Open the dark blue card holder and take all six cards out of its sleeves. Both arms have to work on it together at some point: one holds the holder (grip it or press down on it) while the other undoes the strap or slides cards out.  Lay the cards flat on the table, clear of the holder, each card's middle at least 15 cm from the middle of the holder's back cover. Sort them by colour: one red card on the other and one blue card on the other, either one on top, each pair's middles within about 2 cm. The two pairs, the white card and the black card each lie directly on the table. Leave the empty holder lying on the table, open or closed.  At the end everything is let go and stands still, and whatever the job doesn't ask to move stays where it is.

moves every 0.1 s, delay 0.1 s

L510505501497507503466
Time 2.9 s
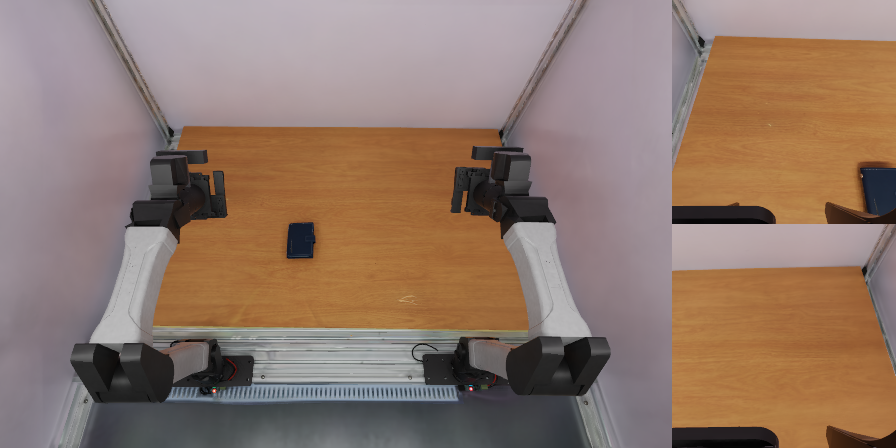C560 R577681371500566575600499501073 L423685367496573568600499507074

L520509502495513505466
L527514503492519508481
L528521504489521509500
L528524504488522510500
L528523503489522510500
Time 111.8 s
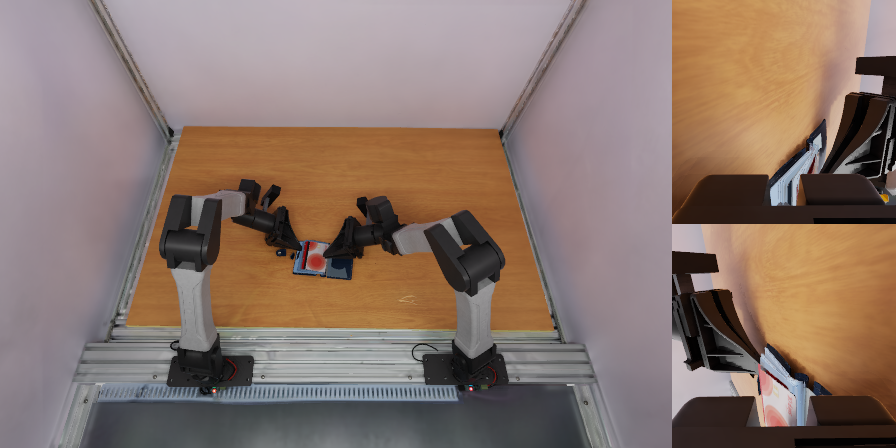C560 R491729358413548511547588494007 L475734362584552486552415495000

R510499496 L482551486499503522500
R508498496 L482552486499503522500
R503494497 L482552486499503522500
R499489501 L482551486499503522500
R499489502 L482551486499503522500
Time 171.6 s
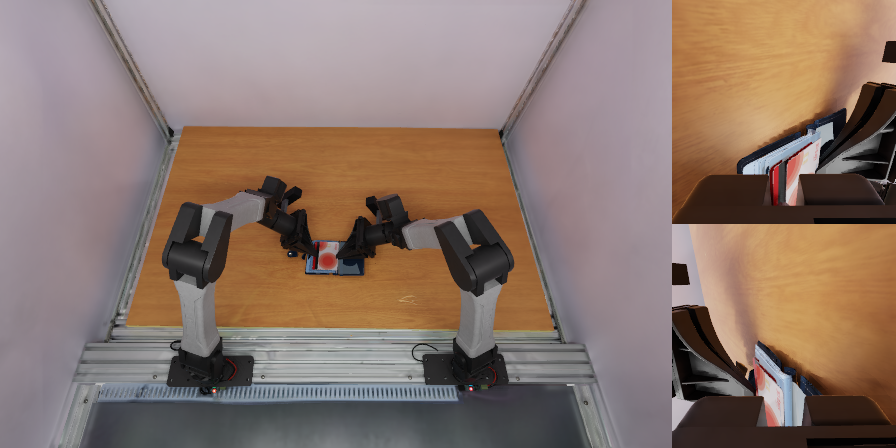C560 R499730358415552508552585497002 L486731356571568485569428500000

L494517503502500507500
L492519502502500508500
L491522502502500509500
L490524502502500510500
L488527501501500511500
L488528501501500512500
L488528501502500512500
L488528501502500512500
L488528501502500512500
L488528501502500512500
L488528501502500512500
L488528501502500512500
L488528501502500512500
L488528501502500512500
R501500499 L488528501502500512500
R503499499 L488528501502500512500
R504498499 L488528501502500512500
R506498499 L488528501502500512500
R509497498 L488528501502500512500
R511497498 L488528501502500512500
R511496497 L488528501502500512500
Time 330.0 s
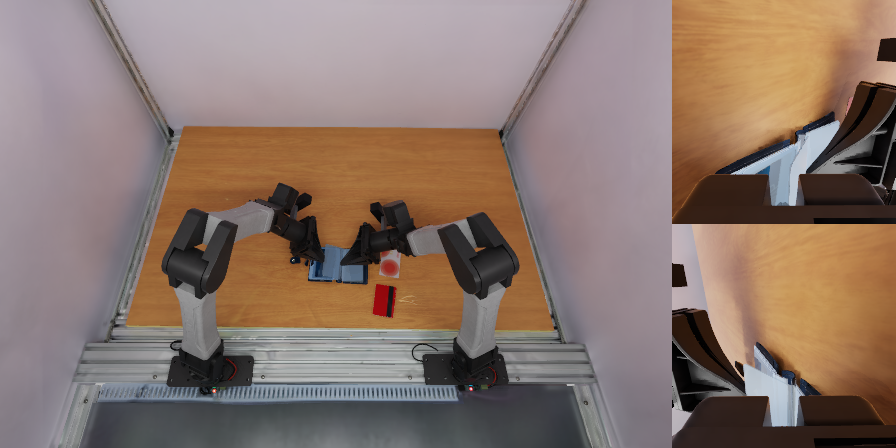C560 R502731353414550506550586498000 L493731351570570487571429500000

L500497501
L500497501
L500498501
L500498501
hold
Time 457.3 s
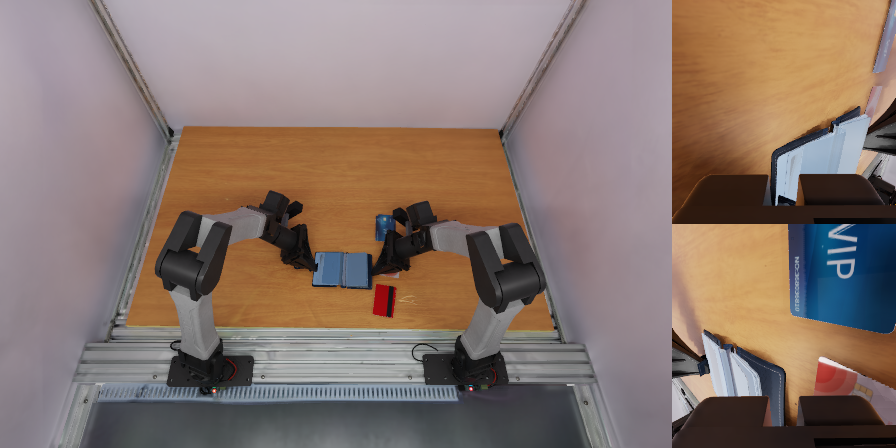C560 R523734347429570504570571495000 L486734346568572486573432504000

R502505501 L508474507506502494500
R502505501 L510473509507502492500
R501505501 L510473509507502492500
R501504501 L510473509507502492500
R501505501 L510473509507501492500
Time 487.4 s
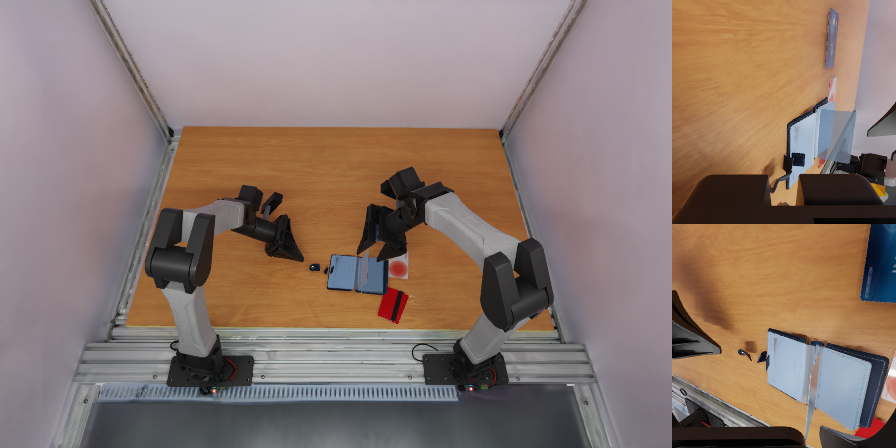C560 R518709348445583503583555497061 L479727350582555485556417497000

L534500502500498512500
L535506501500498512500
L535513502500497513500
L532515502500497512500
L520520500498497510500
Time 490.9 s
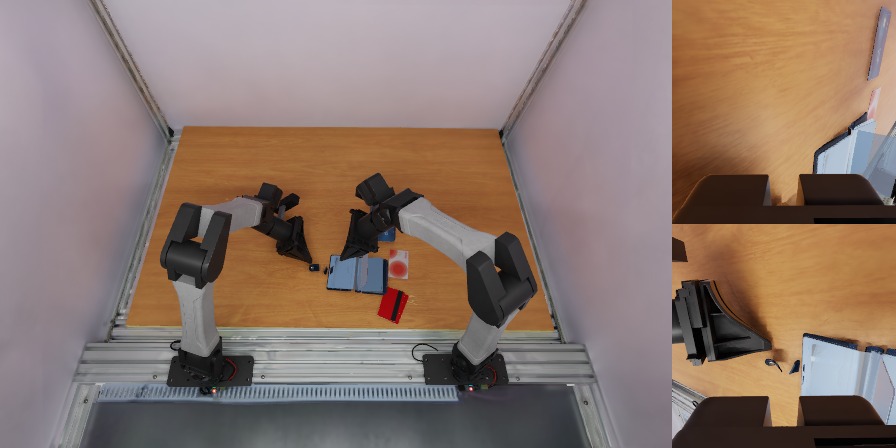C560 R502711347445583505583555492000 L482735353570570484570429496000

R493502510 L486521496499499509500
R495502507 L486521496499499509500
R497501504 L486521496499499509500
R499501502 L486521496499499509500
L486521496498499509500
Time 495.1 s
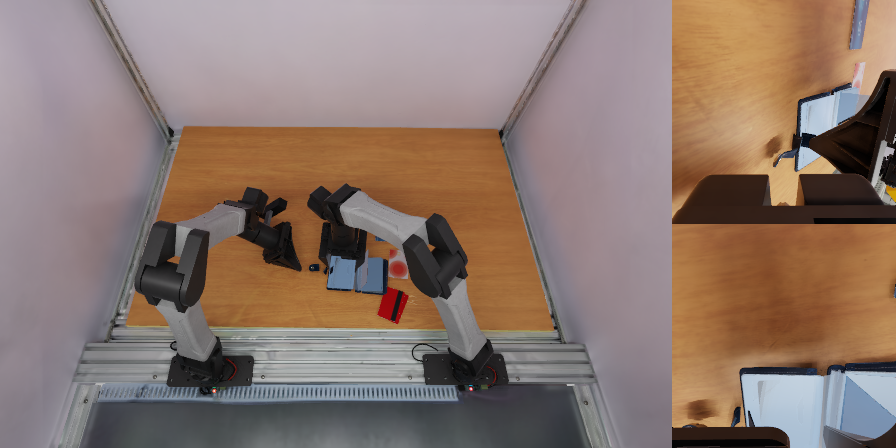C560 R503730348505600500600495492068 L476725343571569485569428497000

R502501498
R502501498
R501501498
hold
hold
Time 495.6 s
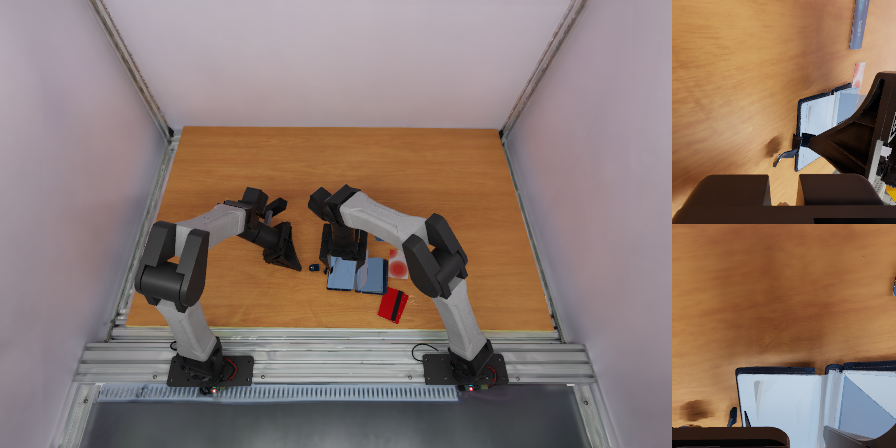C560 R504730347505600499600495492068 L476725343571569485569428496000

R500502500
R500503500
R500505500
R500505500
R499505501
R499505501
R498505502
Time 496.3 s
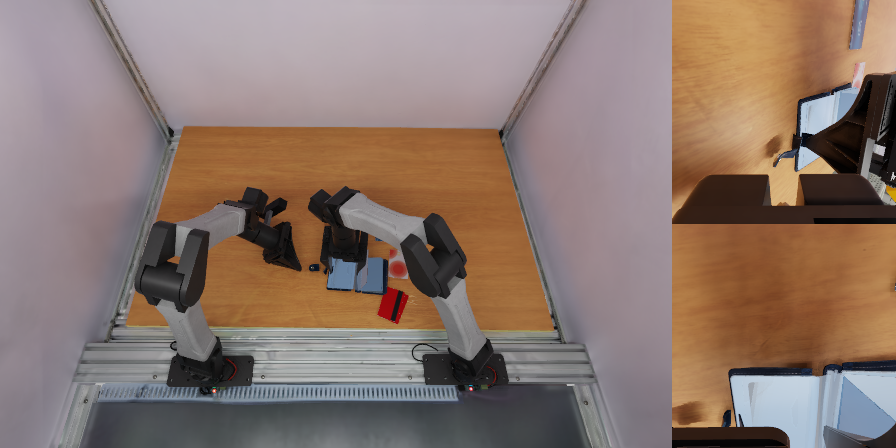C560 R505732347507600498599493492068 L476725343571569485569428496000

R498505502
R497504503
R498502502
R498501502
R498500503
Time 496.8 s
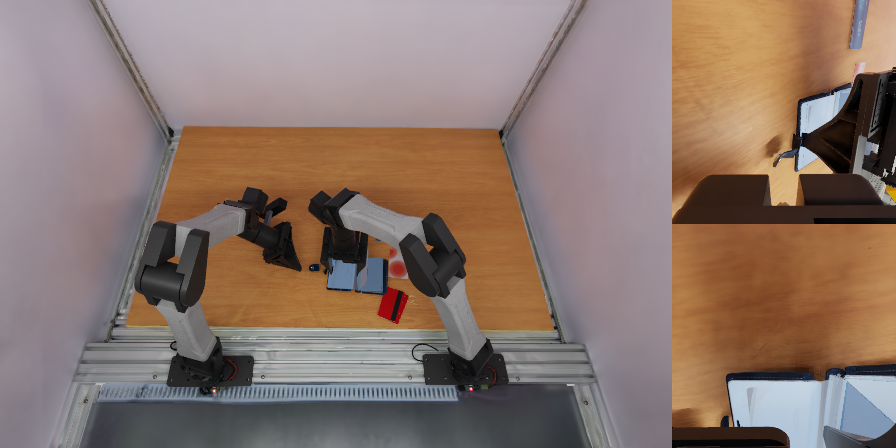C560 R505733346507600498599493492068 L476725343571569485569428496000

R497500503
R497500503
R498500502
hold
hold
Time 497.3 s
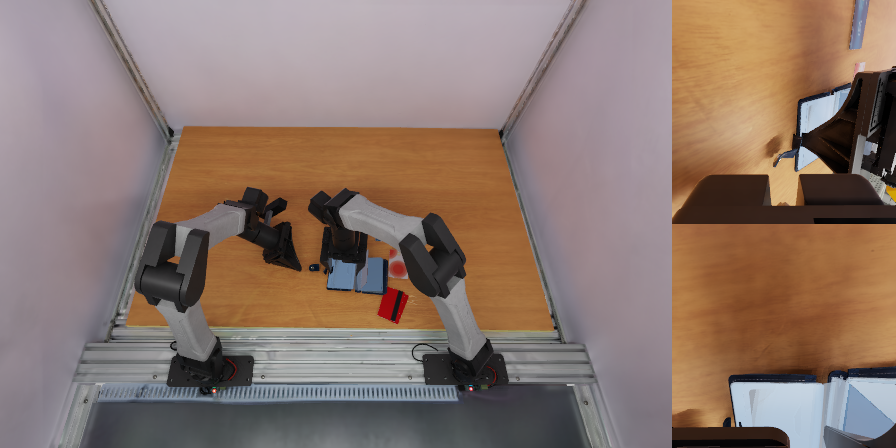C560 R504733347506600498599494492068 L476725343571569485569428496000

hold
hold
R500501500
hold
R500502500
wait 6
R500501500
R500500500
R500500500500500500495
R500500500500500500495
R501500500500500500493
R502500500500500500493
R502500500500500500495
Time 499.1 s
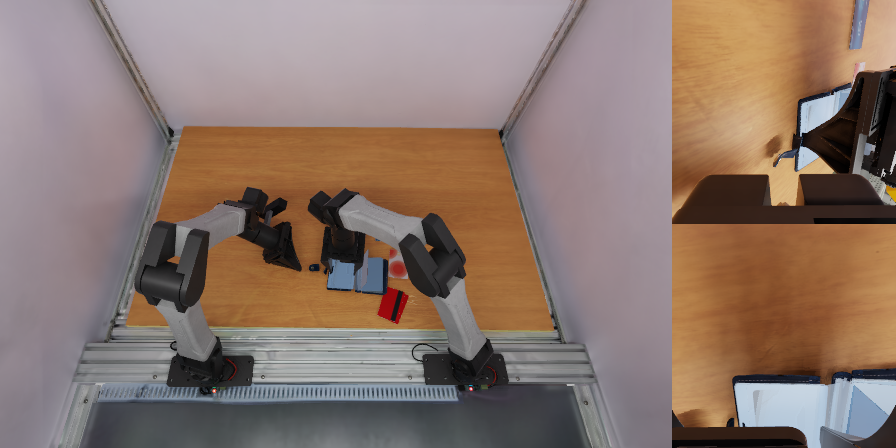C560 R503734347505600499600495492057 L476725343571569485569428496000

R503500499500500499493
R503500500500500499494
R503500500500500499495
R503500500
R503500500
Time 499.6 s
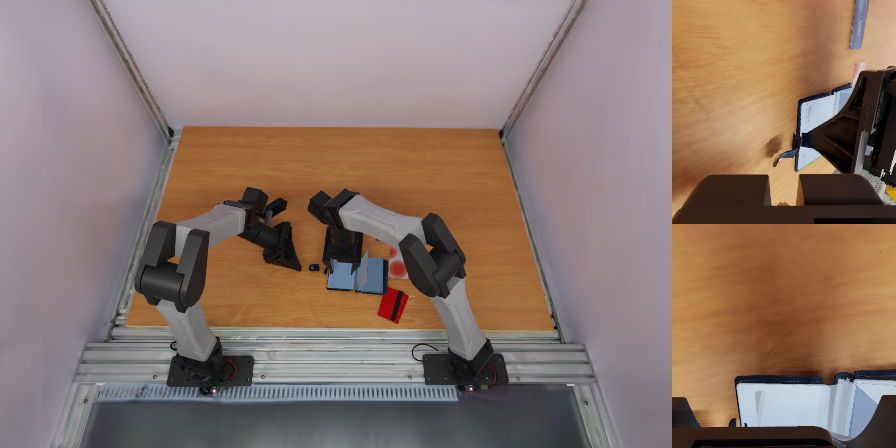C560 R503734347504600499600496491048 L476725343571569485569428496000

R503500500
R503500500
R503500500
R502500500
R502500500
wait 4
R502497501
R502494501
R501494501501500501520
R501494501501500501520
R499494500500500502512
R494495501500500503500
R493495501500500503500
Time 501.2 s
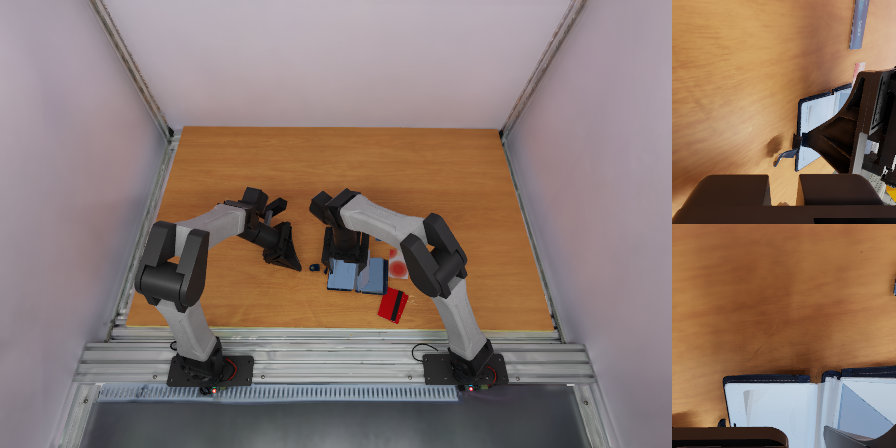C560 R506733347507600499599492491068 L476725343571569485569428496000

R493495501500500503500
R494496501500500507500
R494497501501500510500
R495498500501500509500
R494499499499500507500
R494500499499500505500
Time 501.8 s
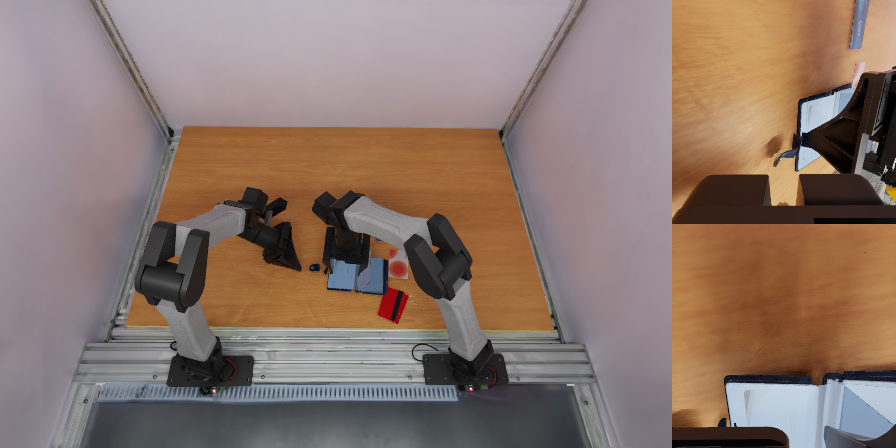C560 R505734347503600501600497492068 L476725343571569485569428496000

R494501499499500504500
R495500500499500504500
R495500500499500504500
R495500499499500504500
R494500499499500504500
R495500499499500503500
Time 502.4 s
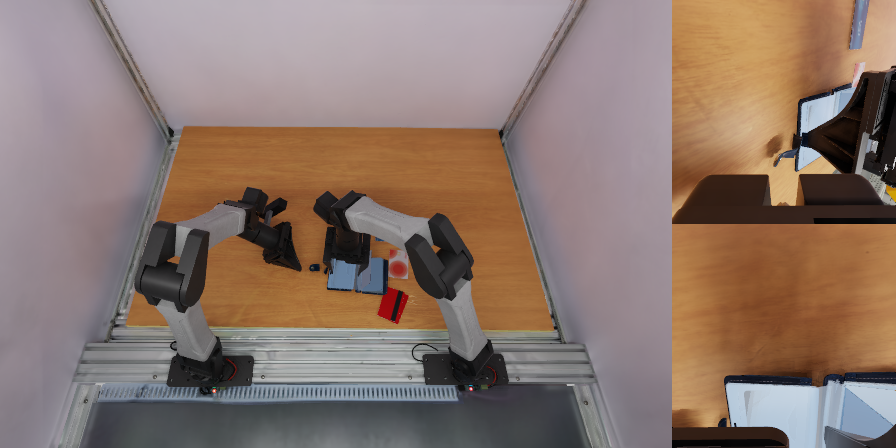C560 R505734347502600500600498492068 L476725343571569485569428496000

R495500500500500503500
R495500500500500503500
R495500500499500503500
R495500500499500503500
R495500500499500503500
R495500500499500503495
R495500500499500503495
R495500500499500503493
R497500499499500502493
R497500499499500502495
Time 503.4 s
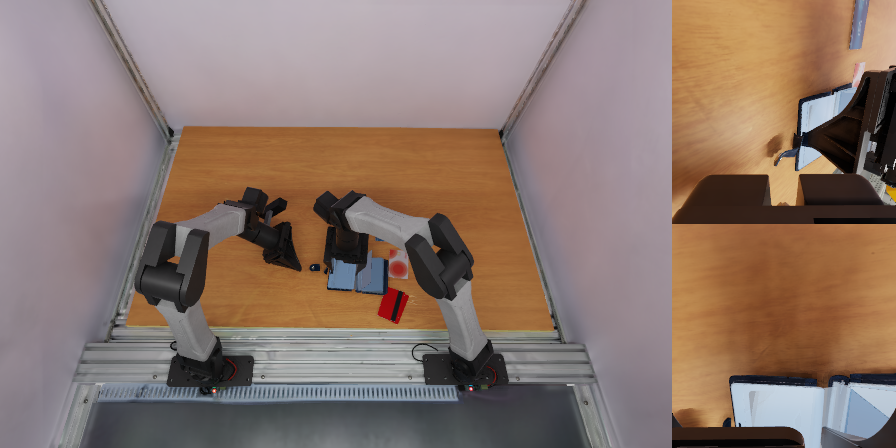C560 R505734347500600500600500492058 L476725343571569485569428496000

R499500499499500501493
R499500499499500501495
R499500499500500501495
R499500499500500501507
hold
hold
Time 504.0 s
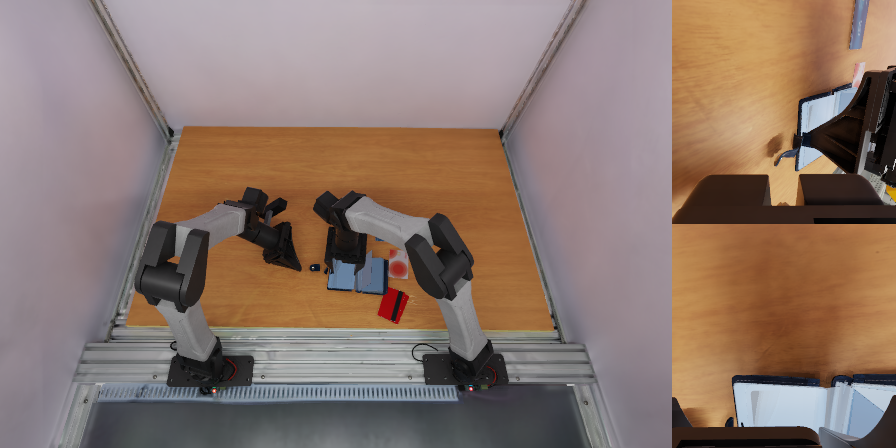C560 R504734347499600500600501492054 L476725343571569485569428496000

hold
R500497499499500498500
R500494499499500496500
R500494501500500497500
R497496505
R493497507
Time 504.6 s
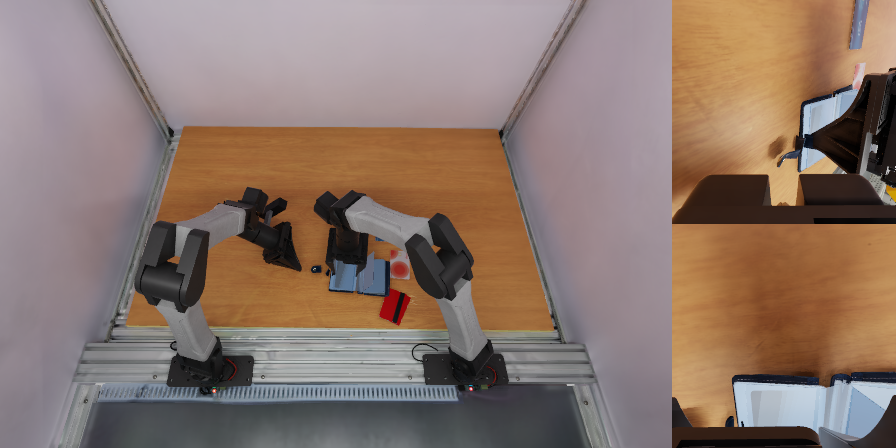C560 R505733346501600498600499492054 L476725343571569485569428496000

R492497507
R486497509
R482497509
R477497510
R475497509
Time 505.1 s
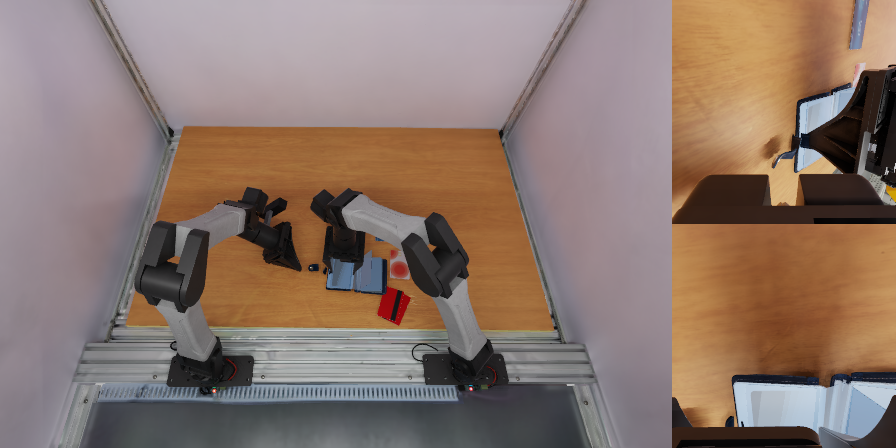C560 R503733347501600498600498493054 L476725343571569485569428496000

R480497508
R482497507
R484497507
R483498508
R484498507
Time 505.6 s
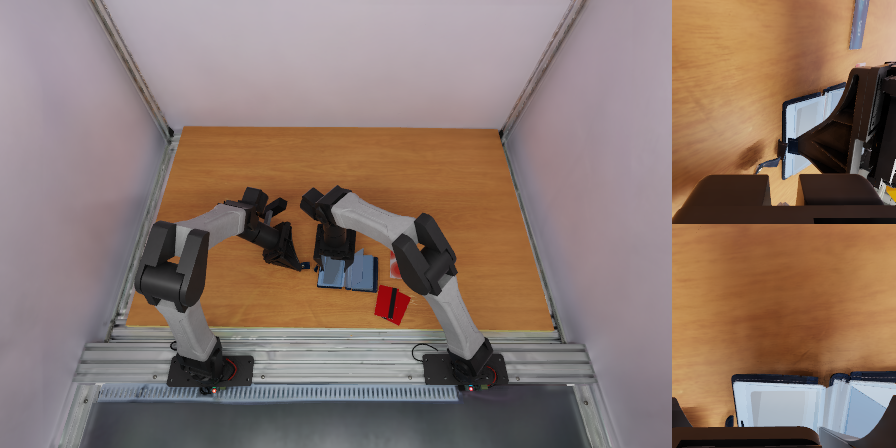C560 R497733349501600498600499493054 L476725343571569485569428496000

R485498506
R485498506
R485498506
R487498505
R490498504
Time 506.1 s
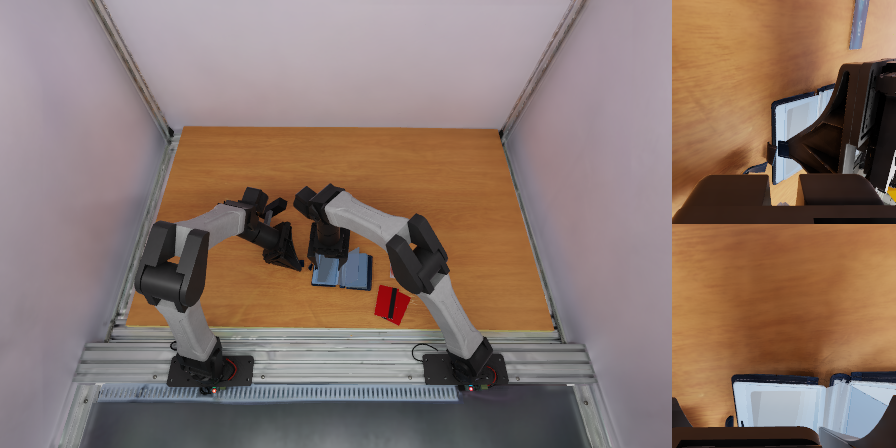C560 R493733350501600498600499493054 L476725343571569485569428496000

R493498504
R494498503
R494498503
R495499503
R498500502
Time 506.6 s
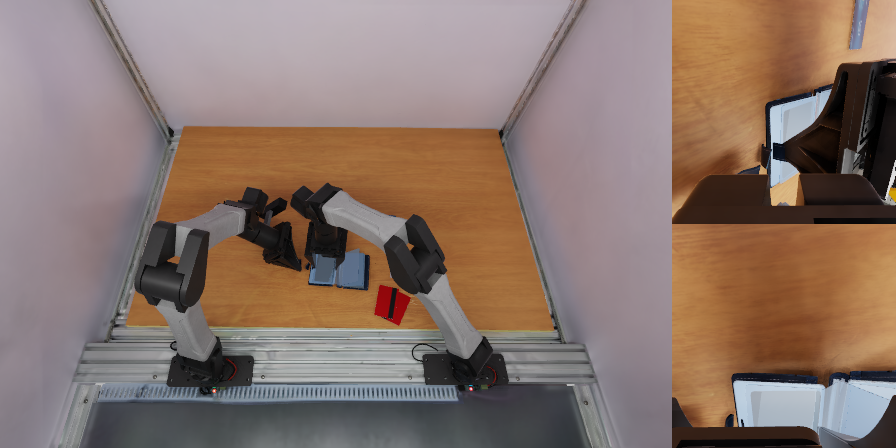C560 R491733350501600499600499493054 L476725343571569485569428496000

hold
R501500502
R501500502
hold
hold
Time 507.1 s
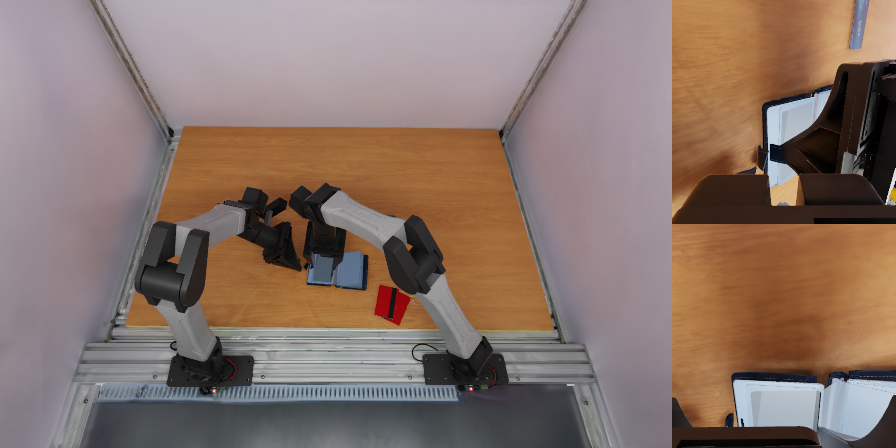C560 R491733351501600499600499492054 L476725343571569485569428496000

hold
hold
L507505500
L513511499
L518515496
L519519493495500502500
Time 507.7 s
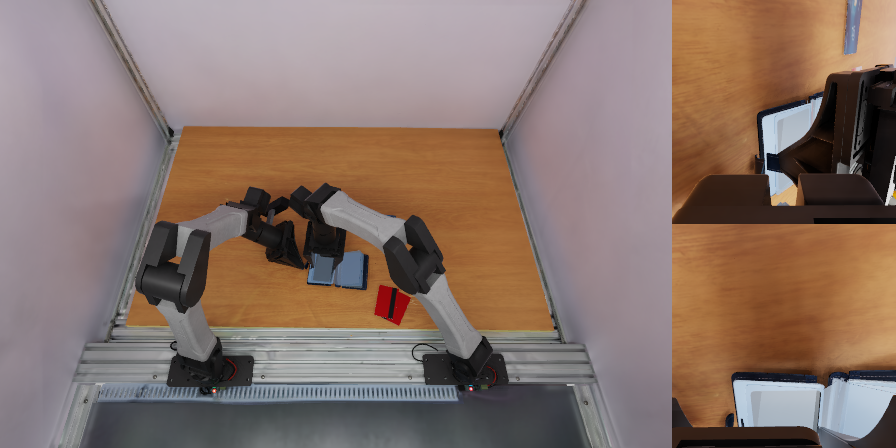C560 R491733351501600500600499492054 L479726344572569488568427492000

L513521493494499502500
L507525493493498502500
R497499499 L504523493492499503500
R497499498 L502519493492499503500
R497499498 L500517494494499503500
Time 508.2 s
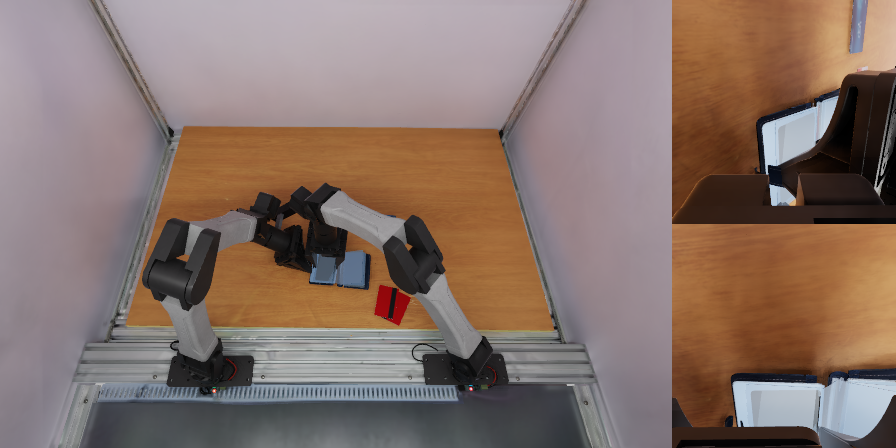C560 R492733351504600501600496492054 L483731343571569487569428492000

R497499498 L500515496495499503500
R498499499 L499514495495499503500
L500513495495499502500
L499514494495499503500
L499516494495499504500
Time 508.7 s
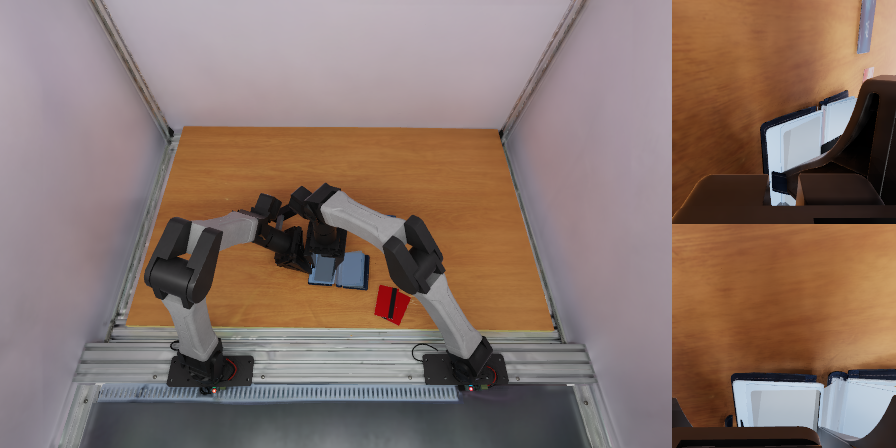C560 R491733351503600500600497492054 L483732344571570488569428492000

R501498499500500499500 L499515494495500504500
R501497498499501497500 L500514494495500503500
R503497498499501494500 L500512495495500502500
R503498499500501492500 L500511495495500502500
R505501499500500490500 L500511495495500502500
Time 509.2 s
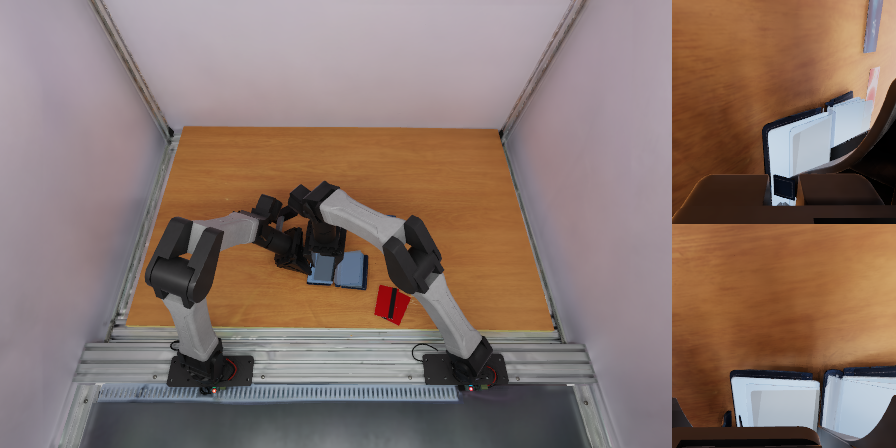C560 R491731351504600498600496492054 L482734343569571488571430493000

R507504500500500489500 L500511495495500502500
R509504502501500489500 L500508496496500501500
R509504502502500490500 L500507497497500501500
R508502502502500492500 L500507497497500501500
R506501503503500494500 L499507497
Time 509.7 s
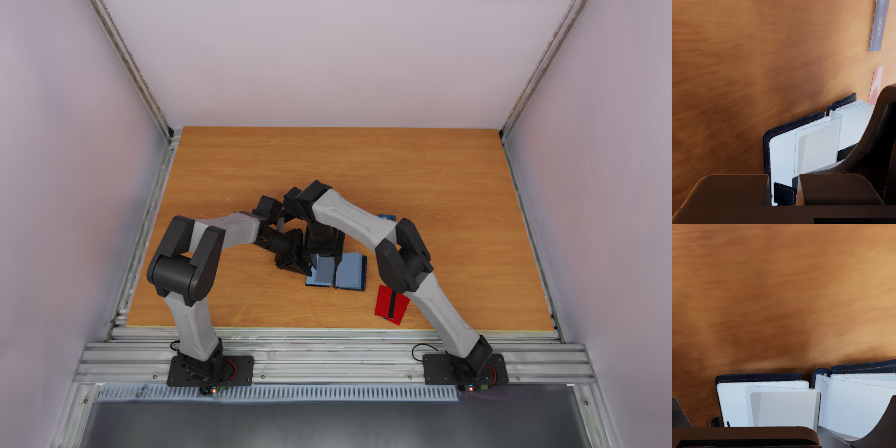C560 R492732349514599496599486492054 L483734343570570486571429495000

R505501503503500496500 L499507498
R505501503503500496500 L499506498
R506501503502501496500 L499506498
R506501503502501496500 L498506498
R505501503502500497500 L499506498
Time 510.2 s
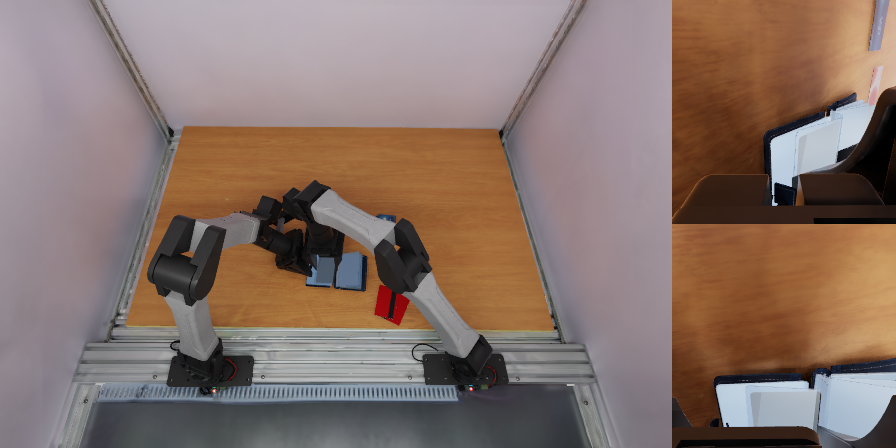C560 R493732349515599496598484492054 L483734343570570486570429495000

R504501503502500497500 L499506498
R504501503 L498506498
R504501504 L498506498
R503501503 L498507498
R503501502 L498507498
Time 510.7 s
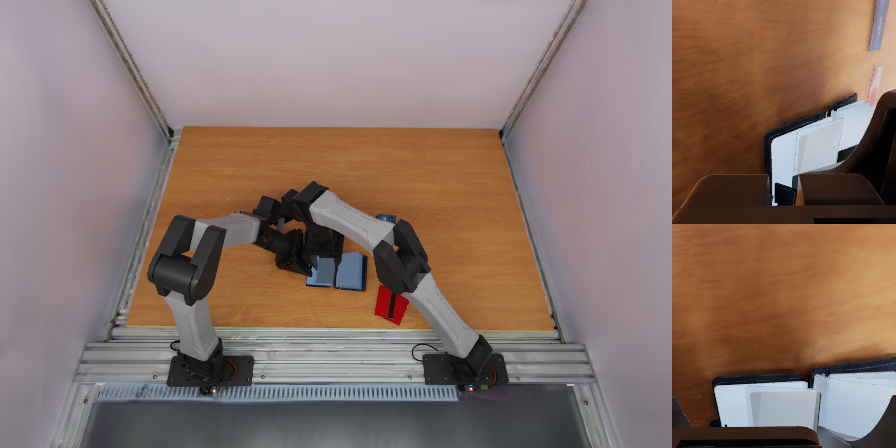C560 R493732349517598497598483492054 L483734342570570486570429495000

R502501502 L498506498
R502500502 L498506498
R502500502 L498506499
R502500502 L498506498
R502500502 L498506499
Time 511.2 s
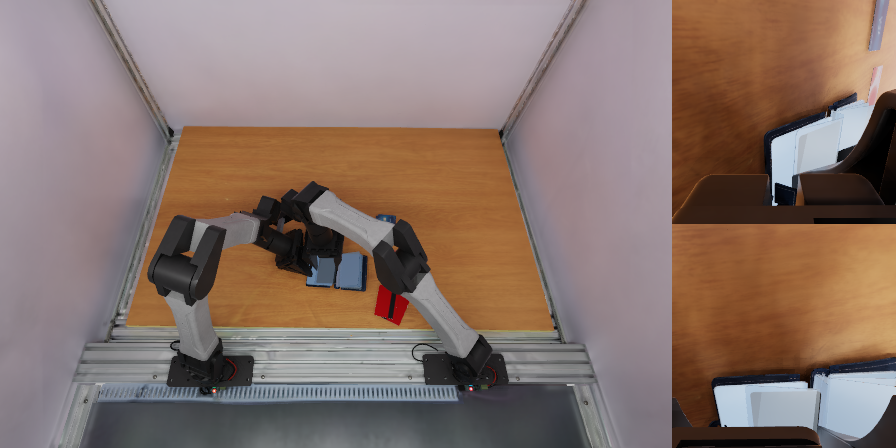C560 R493732349518598497598482492054 L483734342570570485570429495000

R502500502 L498507499
R502500501 L498507499
R502500501 L498506499
L498506499
L498506499
L498506499
L498506499
L498506499
L498506499
L498506499
R501500501500500500490 L498506499
R500501501 L498507499
R500501501500500500514 L498507499500500503500
R499501501500500500513 L498506499500500503500
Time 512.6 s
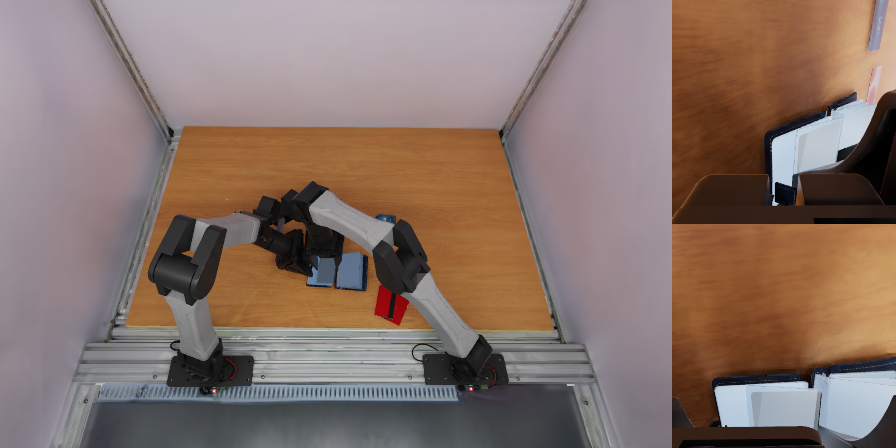C560 R493732349518598498598482492054 L483734342570569485570428496000

R499500500500500501509 L498506499
R495501498 L498506498
R495501498 L498506498500501503500
R495501496 L498506498500501503500
R495501496 L498506499500501503500
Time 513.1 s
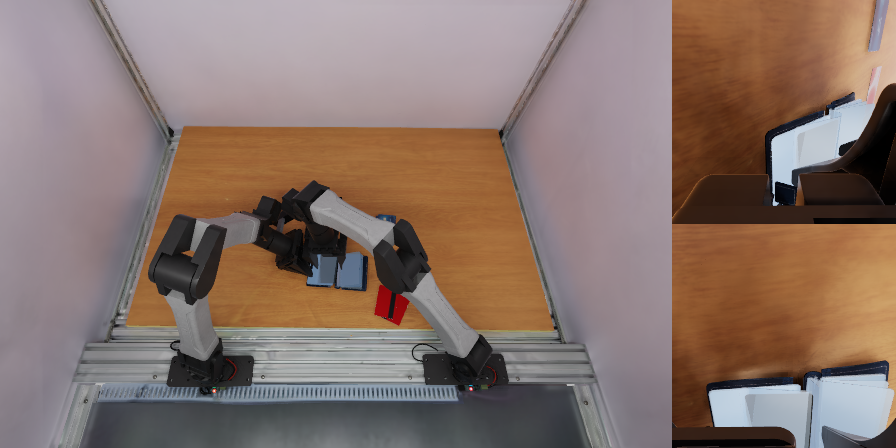C560 R495732350520598499598480493065 L483734342571569485569428497000

R495501496 L498505499
R496501496 L498506499
R496500496 L498506499
R496494496 L498506499501501503500
R496488496 L498505499501501503500
R496477496 L498505499501501503500
R495469496501501505500 L498506499501501503500
R495472497501500505500 L498506499501501503500
R495475497501499505500 L498506499501501503500
R495476497501499505500 L498506499501500503500
R495477498501499505500 L498506498501501503500
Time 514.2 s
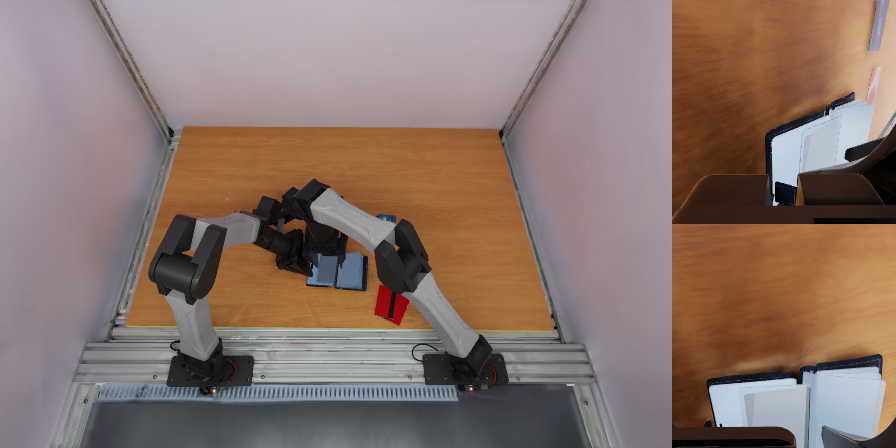C560 R495730350520598499598480491065 L483734342571569485569428497000

R495477498501499505500 L498506498500501503500
R495477498501499505500 L498506498501501503500
R494480498501499505500 L498506499501501503500
R493487499501499505500 L498506498501501503500
R495494499500499503500 L498506499501500503500
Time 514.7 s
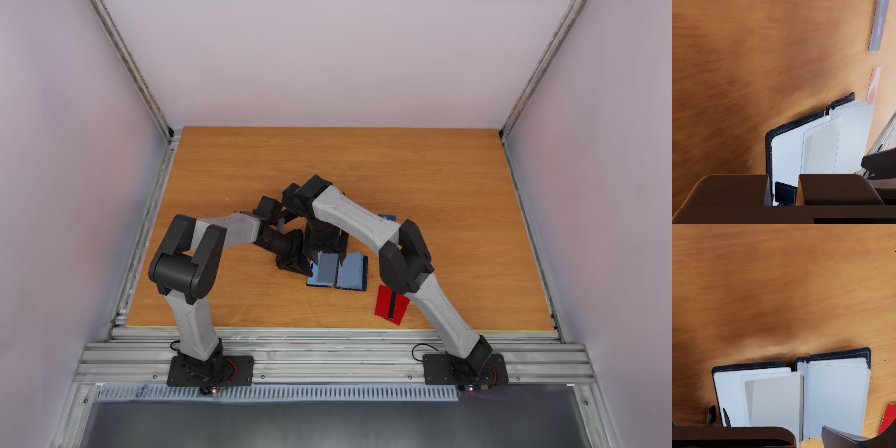C560 R495725350518598500598482490065 L483734342571569485569428497000

R497500498 L498506498501501503500
R498502498 L498506498500501503500
R500502499 L498506498501501503500
R500502500 L498506499501501503500
R500502500 L498506499501500503500
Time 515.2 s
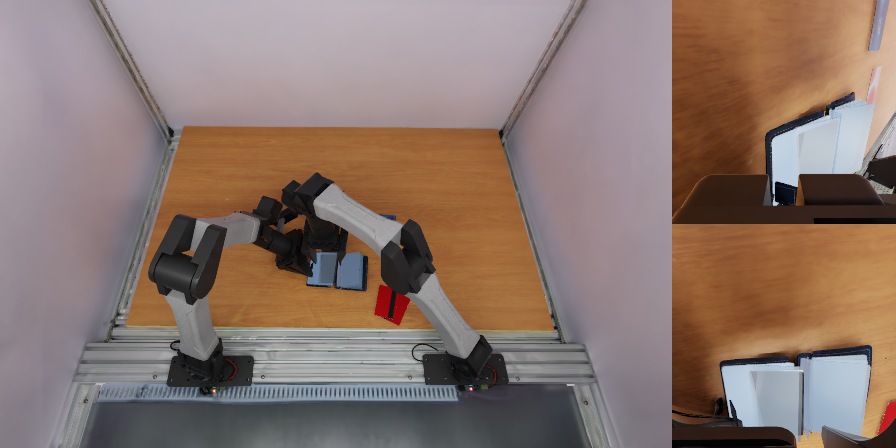C560 R494724350516599500598484491065 L483734342571569485569428497000

R500502500 L498506499501501503500
R500502500 L498506498500501503500
R500502500 L498506499501501503500
R500502500 L498506499501501503500
R500502500 L498506498501501503500
R500502500 L498506499501500503500
R500502500 L498506498501501503500
R500502500 L498506498501501503500
R501502500 L498506498501501503500
R500502500 L498506498501501503500
R501502500 L498506498501501503500
R501502500 L498506498501501503500
R503501500500500507460 L498506498501501503500
R506500499501499515460 L498506498501501503500
R513495494500499519460 L498506498501501503500
R517486493500499522481 L498506499501501503500
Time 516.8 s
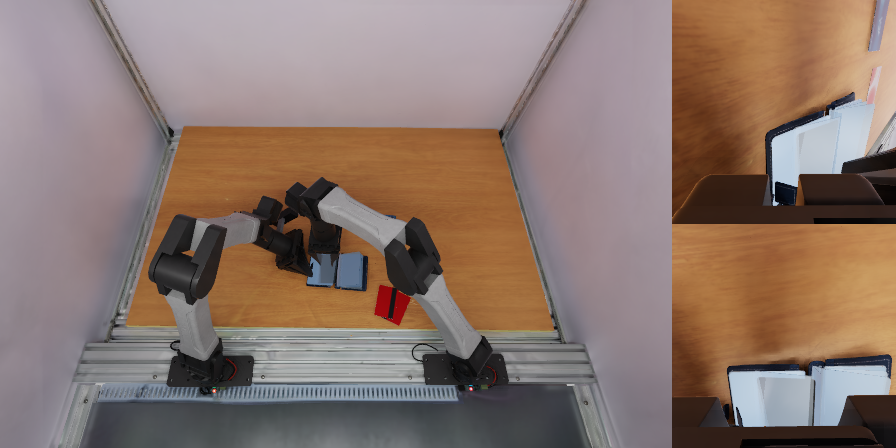C560 R493727351506600503599494491018 L483734342571569485569428497000

R515485493500499524500 L498506498501501503500
R514488490499497523500 L498506498501501503500
R514494487498497523500 L498506498501501503500
R513496487498496523500 L498506499501501503500
R514496486498496523500 L498506498501500503500
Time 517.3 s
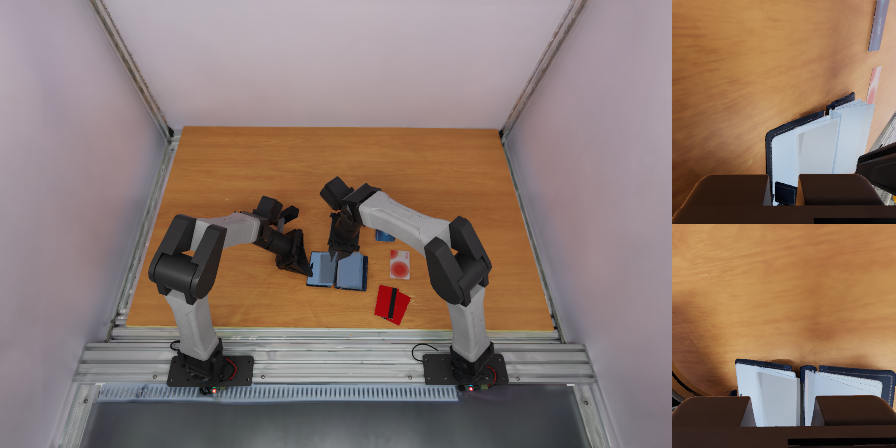C560 R498724352473596508596528491010 L483734342571569485569428497000

R513495487498496523500 L498506499501501503500
R512496486498496524500 L498506498500501503500
R512496486499497524500 L498506499501501503500
R512497484498496524500 L498506499501500503500
R512497484498496524500 L498506499501500503500
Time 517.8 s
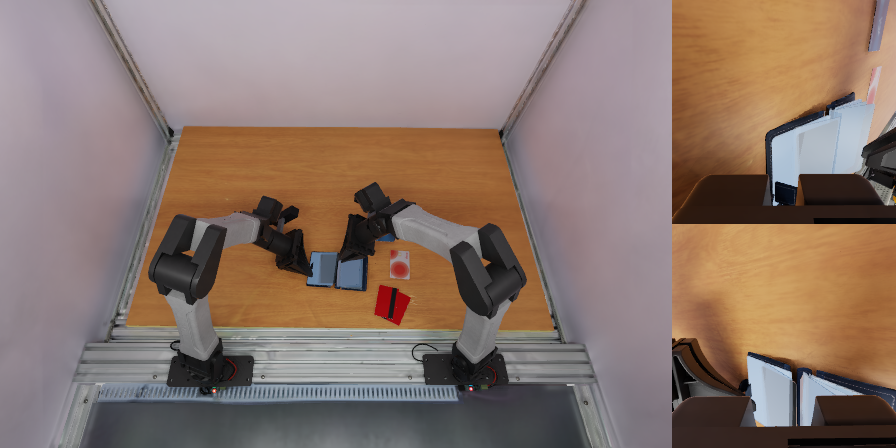C560 R502723352444582511582557494010 L483734342571569485569428497000

R512498484498496519500 L498506498500501503500
R512499483497497512500 L498506498501501503500
R512499485497497507500 L498506499501501503500
R511499489499498504500 L498506498501501503500
R505504492500498503500 L498506499501501503500
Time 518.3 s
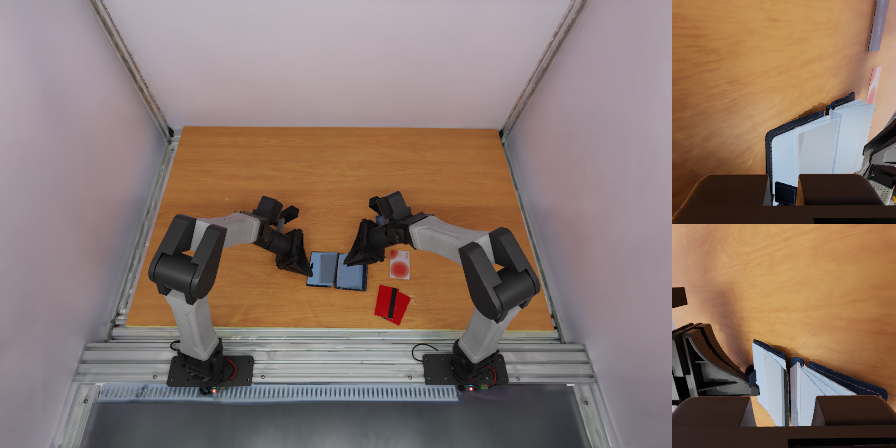C560 R506724350429570508570571494010 L483734342571569485569428497000

R498508493 L498506499501501503500
R497509493 L498506498501501503500
R497513491 L498506499501501503500
R495517489496500499500 L498506498501501503500
R494519488495500498500 L498506499501501503500
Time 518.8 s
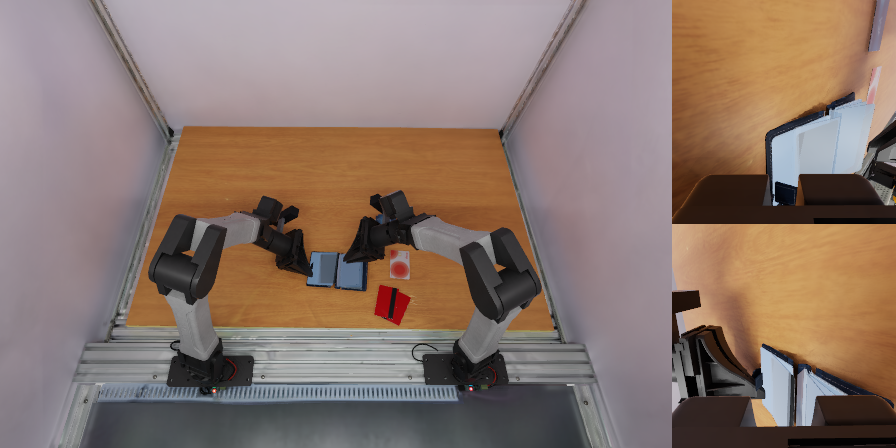C560 R504722352426566511567574498010 L483734342571569485569428497000

R497521487494500497500 L498506499501501503500
R499521489494501497500 L498506498501501503500
R499520491495501497500 L498506499501500503500
R499520491495501497500 L498506498501501503500
R498521490495501496500 L498506498501501503500
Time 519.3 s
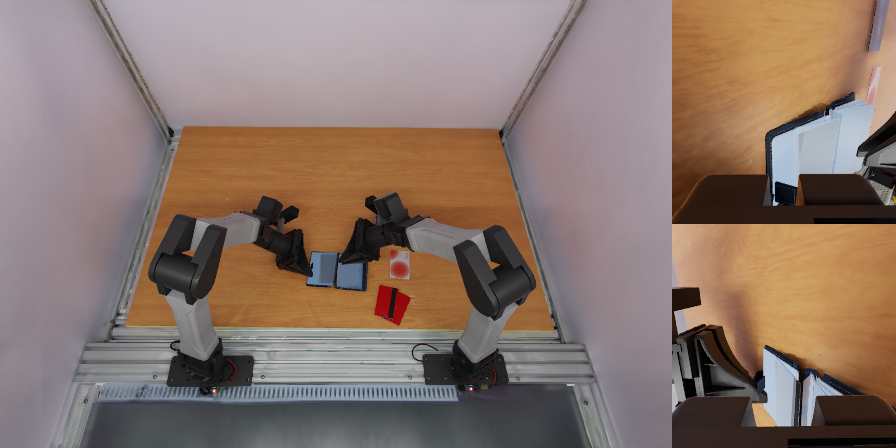C560 R502724351425566510566575499010 L483734342571569485569428497000

R500519491495501496500 L498506498501501503500
R502517491495502496500 L498506498501501503500
R503515493496502497500 L498506498501501503500
R503514493496502497500 L498506499501500503500
R503514493496502497500 L498506499501500503500
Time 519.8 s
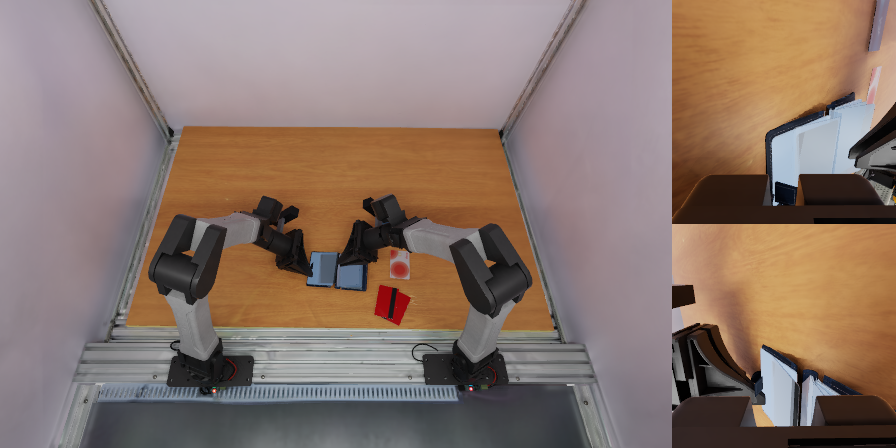C560 R501726351425566509566575498010 L483734342571569485569428497000

R504515492496502497500 L498506498501501503500
R503513493497501497500 L498506498501501503500
R503510495497501497500 L498506498501501503500
R501504498 L498506499501501503500
L498506499501500503500
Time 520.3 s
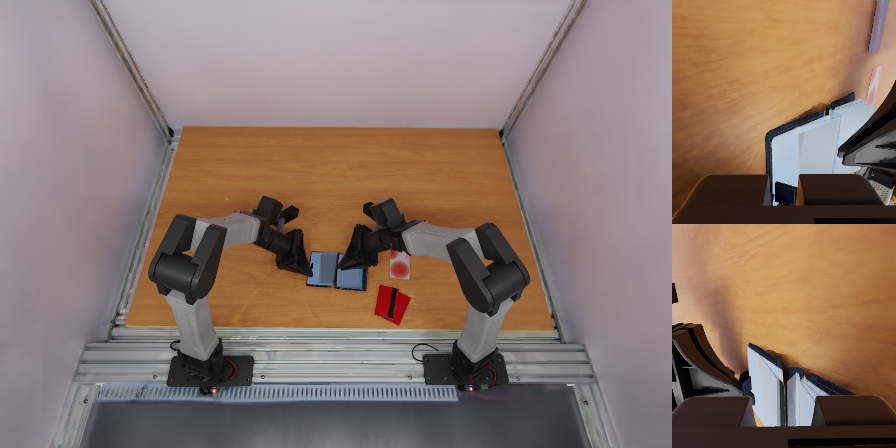C560 R501729349427568508568573495010 L483734342571569485569428497000

L498506499501501503500
L498506498500501503500
L498506499501501503500
R499502499 L498506499501501503500
R498503499 L498506498501501503500
R497505499 L498505499501501503500
R496506499 L498506499501500503500
R496506499 L498506499501500503500
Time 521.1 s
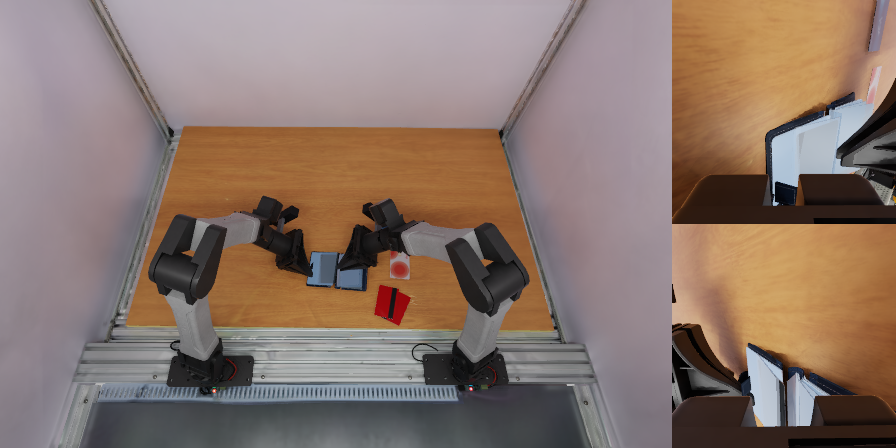C560 R501729349427568508568573494010 L483734342571569485569428497000

R496507499 L498506498500501503500
R498506500 L498506498501501503500
R499506500 L498506499501501503500
R500505500 L498506499501501503500
R501505500 L498506498501501503500
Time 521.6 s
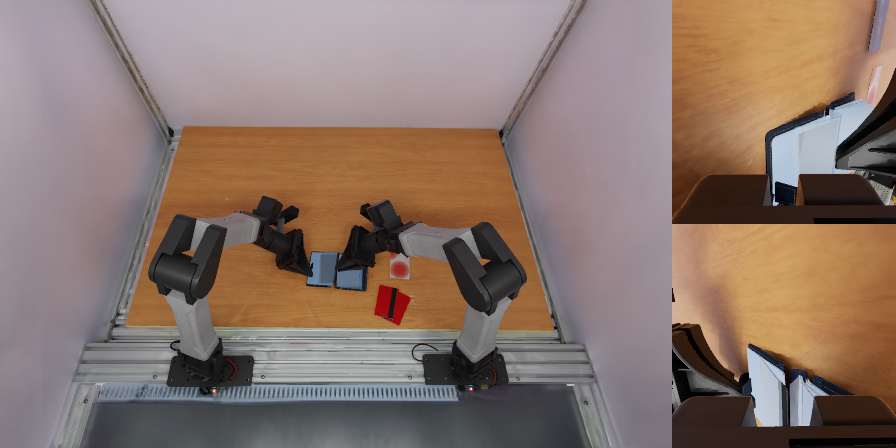C560 R499730349427568508568573494010 L483734342571569485569428497000

R501505500 L498506499501501503500
R501505500 L498506499501500503500
R501505500 L498506499501500503500
R501504500 L498506498501501503500
R501504500 L498506498501501503500
R501503500 L498506498501501503500
R501503500 L498506498501501503500
